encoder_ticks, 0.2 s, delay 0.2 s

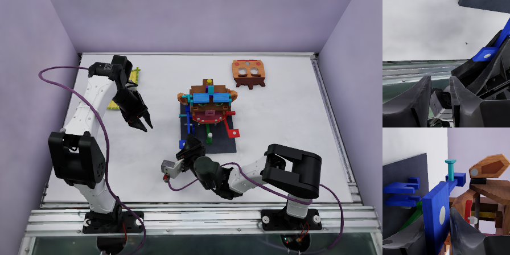R joints 70 105 37 55 37 -75, 262 46 109, 83 53 -20, 23 0 97, 15. L joints -9 97 92 -81 20 -33, 278 186 182, 0 -34 -94, 41 -86 32, 19. Camera -164 54 954, 49 -2 -87, -2 -100 1
2848,3245,2470,2671,2474,1196,15,1948,3154,3095,1132,2275,1668,19

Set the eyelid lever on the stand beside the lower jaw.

2817,3279,2456,2707,2437,1195,0,1948,3154,3095,1132,2275,1668,19
